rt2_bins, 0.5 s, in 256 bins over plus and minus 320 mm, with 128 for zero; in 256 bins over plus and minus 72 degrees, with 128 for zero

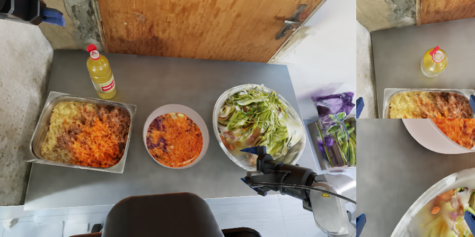R 234 -367 176, 37 37 -85, 91 5 41, 101. L 532 223 494, 56 -7 -82, -14 -99 -1, 101. Camera 145 -5 876, 36 -17 -92, -7 -98 16

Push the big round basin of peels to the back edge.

0 122 130 119 105 134 180 0 128 128 128 128 128 128 0
